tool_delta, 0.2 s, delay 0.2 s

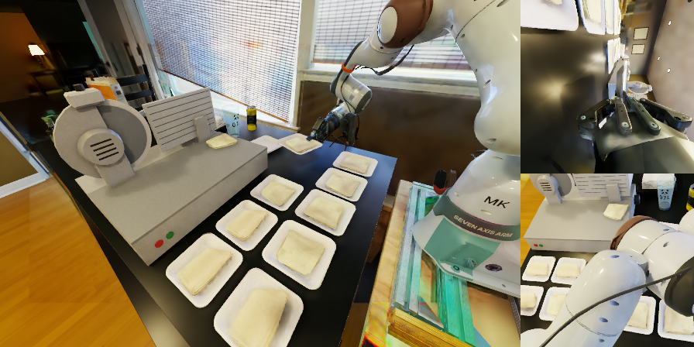R 203 378 750, -77 26 -59, -20 -97 -16, 9. Camera 473, -2 59 80, 100 4 0

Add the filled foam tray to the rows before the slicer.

R527501521504521495499
